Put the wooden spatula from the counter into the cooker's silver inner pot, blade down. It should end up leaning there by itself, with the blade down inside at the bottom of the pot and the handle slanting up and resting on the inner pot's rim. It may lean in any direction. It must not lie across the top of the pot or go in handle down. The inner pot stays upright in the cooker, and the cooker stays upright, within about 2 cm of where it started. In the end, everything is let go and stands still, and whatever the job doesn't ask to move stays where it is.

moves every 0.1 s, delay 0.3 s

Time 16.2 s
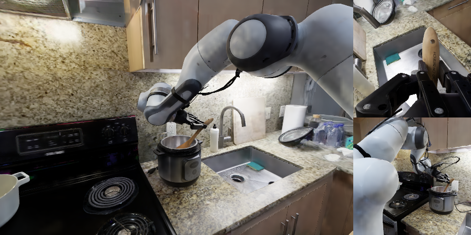C513 R539559444589540522513525404022e553487348

R495517505489500504490
R495518505489500504490
R496519505489500504490
R496518505490499505490
R496516503491499504490
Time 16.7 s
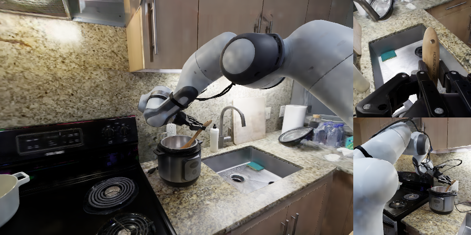C513 R539562447589541519513519403022e552493351

R496514502492499504490
R496512500493500504490
R496511500493500504490
R497511499493500504490
R497511499493499504490
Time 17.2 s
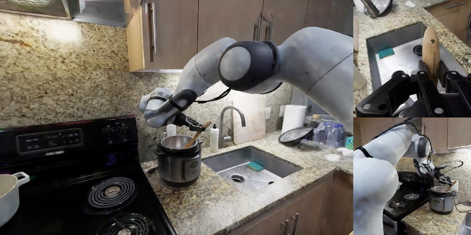C513 R539564449589542518512516402022e551496353

R497509499494499503490
R498507501496499503490
R498505501
R498503502
R498502501
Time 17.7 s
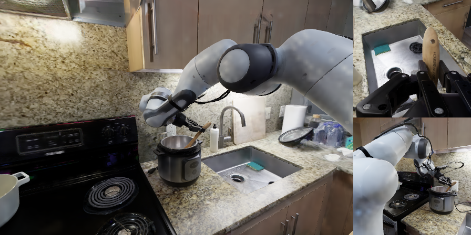C513 R538566448588544516512511401022e551497353

R498501501
hold
hold
hold
hold
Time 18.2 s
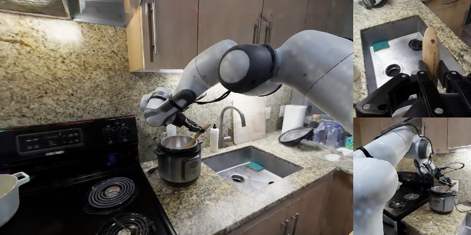C513 R538567448587546516512510401022e551497353

hold
R501500500501500500540
R501500500501500500540
R501499499501500499540
R501499499501500499540
R501499499501500499540
R501499499501500499536
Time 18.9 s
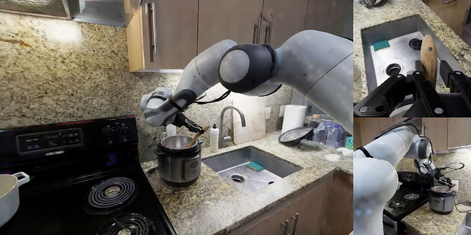C513 R538567449587547516513510401040e551497353

R492494494501500499528
R483489489501500499519
R480483475501500499510
R481477463
R487478462
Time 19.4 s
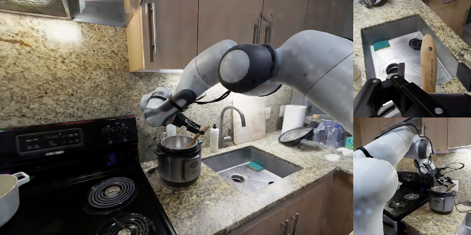C513 R537567448587547516513510401084e551496353

R500480456
R512482453
R519485454
R523484452
R524484452
